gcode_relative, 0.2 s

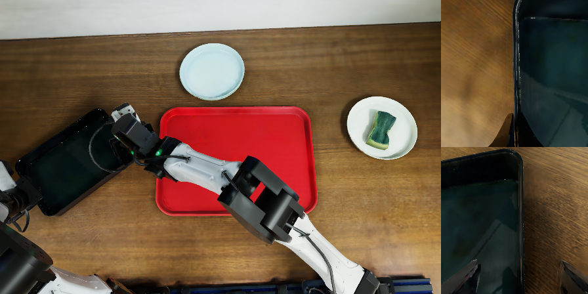R 401 270 47, 52 55 -65, 58 -79 -20, 55. L 268 494 35, 45 9 -89, 58 -79 21, 3. Camera 21 21 916, 37 0 -93, -4 -100 -2

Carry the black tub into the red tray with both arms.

T1 G91 G1 X0.0 Y0.0 Z0.0 A0.0 B0.0 C0.0 S55.9
T2 G91 G1 X0.0 Y0.0 Z0.0 A0.0 B0.0 C0.0 S0.0
